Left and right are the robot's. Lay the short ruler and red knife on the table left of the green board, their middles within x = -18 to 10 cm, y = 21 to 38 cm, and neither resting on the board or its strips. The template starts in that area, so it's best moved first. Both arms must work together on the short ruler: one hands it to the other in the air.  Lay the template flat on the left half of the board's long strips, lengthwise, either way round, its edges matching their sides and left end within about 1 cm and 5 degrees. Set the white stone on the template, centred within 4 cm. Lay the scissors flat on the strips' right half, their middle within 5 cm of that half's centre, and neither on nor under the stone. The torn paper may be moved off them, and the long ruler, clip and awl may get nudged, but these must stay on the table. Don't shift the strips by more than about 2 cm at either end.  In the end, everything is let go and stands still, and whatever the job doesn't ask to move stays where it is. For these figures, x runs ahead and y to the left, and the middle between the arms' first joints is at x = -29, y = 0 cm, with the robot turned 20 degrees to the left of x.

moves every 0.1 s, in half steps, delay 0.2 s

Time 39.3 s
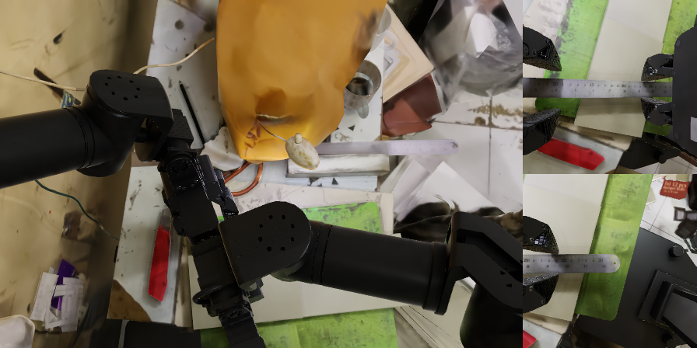C577 R491735245505599485406499465026e565649242 L479735276514592463407500464050e416621264

hold
hold
hold
hold
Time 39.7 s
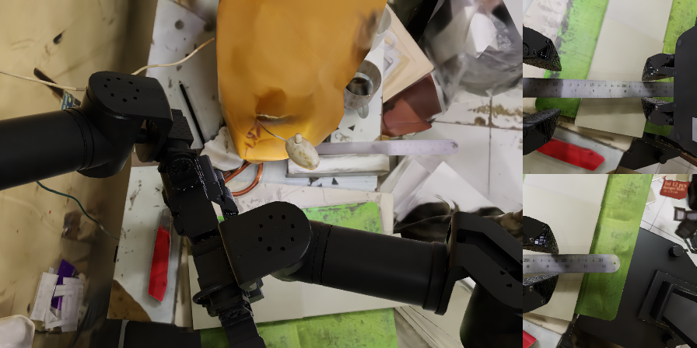C577 R491735245505599485406499465026e565649242 L479735276514592463407500464050e415622264

hold
L505500503500498500460
L507500505500498500460
L504500501500500500460
L504500499500500500475
L504500499500500500475
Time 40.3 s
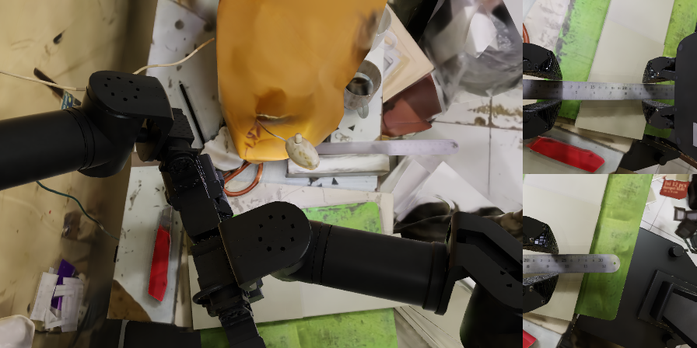C577 R491735245505599485406499465026e565649242 L479735277514592464407500464026e415622264

L502500500500500500475
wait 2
R500500500500500500521
R500500500500500500521
R500500500500500500519
R500500500500500500508
